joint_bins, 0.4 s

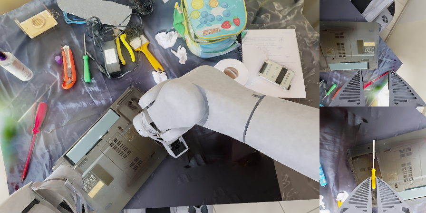R joints 45 -7 -132 -79 -24 47 27, 523 24 95, 15 9 -98, -55 83 -1, 10. L joints -92 20 155 -139 -46 20 -48, 358 230 209, 11 27 -96, -76 65 10, 70. Camera 378 29 781, 28 -5 -96, -3 -100 4

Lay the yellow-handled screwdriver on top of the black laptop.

113 146 147 159 88 153 102 0 128 128 128 128 128 128 128 153
